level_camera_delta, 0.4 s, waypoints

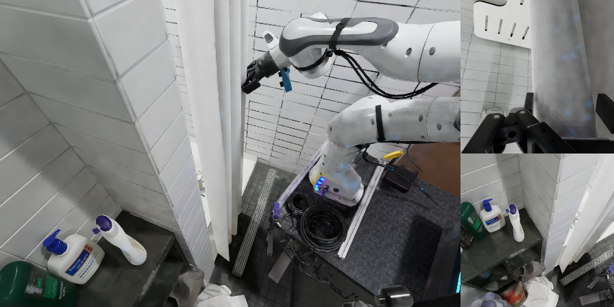R 23 472 719, -74 66 5, -7 0 -100, 66. Camera 838, 0 76 65, 100 0 0

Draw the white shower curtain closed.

R544500609500496499485
